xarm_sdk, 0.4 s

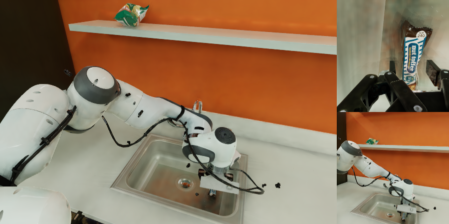R 577 -299 22, 22 5 -97, -15 99 1, 50. Camera -86 -334 786, 80 29 -53, 34 -94 0
arm.set_servo_cartesian([577.2, -299.5, 22.1, 179.2, 13.1, -171.5])
arm.set_gripper_position(483)

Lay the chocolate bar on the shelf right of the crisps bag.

arm.set_servo_cartesian([576.1, -301.6, 17.4, 179.9, 12.8, -172.2])
arm.set_gripper_position(486)
